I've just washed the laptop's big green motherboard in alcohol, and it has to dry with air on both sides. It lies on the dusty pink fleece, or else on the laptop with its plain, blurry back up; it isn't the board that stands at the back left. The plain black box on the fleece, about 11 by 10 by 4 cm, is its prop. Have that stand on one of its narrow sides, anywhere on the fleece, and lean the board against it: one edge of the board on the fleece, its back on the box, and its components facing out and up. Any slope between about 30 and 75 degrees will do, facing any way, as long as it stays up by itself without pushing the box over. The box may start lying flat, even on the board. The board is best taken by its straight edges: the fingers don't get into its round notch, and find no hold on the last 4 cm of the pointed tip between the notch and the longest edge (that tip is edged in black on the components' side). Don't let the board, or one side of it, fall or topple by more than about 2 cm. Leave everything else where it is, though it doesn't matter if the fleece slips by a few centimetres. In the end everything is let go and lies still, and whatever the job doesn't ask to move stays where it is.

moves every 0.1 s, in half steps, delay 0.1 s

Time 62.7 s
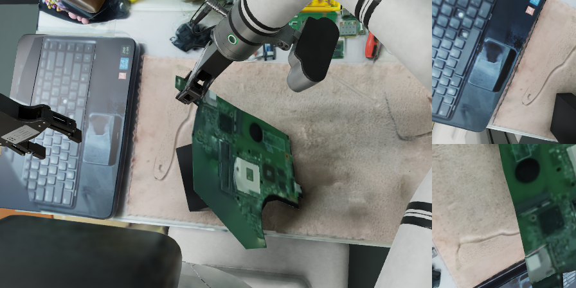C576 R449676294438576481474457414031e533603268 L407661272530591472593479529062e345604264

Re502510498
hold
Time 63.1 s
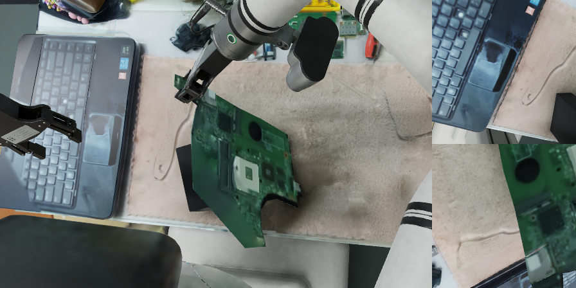C576 R449676294438576481474457414031e533603268 L407661272530591472593479529062e345604264

hold
R491514496491496498490
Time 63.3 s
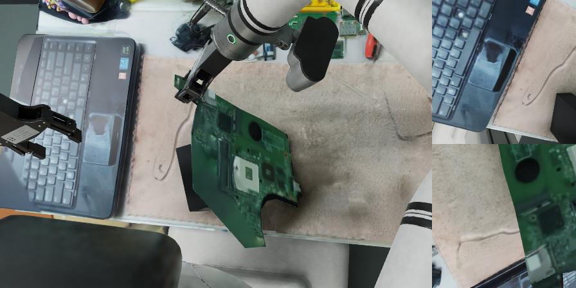C576 R449676294438576481474457414031e533604268 L407661272530591472593479529062e345604264

R482524494487492497490
R477524489487490497490
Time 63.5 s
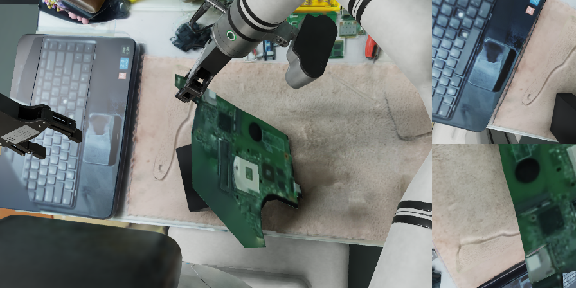C576 R449678294438576478475454415031e529605269 L407661272530591472593479529062e345604264

R485514489491494498490
R488510490497496497490
